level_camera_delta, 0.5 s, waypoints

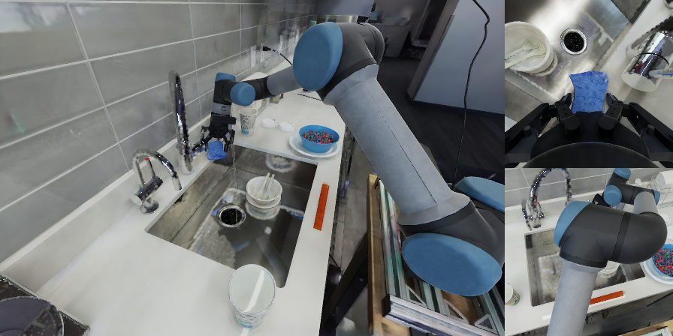R -133 516 799, -15 95 -28, -94 -22 -26, 72. Camera 698, 3 60 80, 100 -4 0

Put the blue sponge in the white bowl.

R516489500500500500460
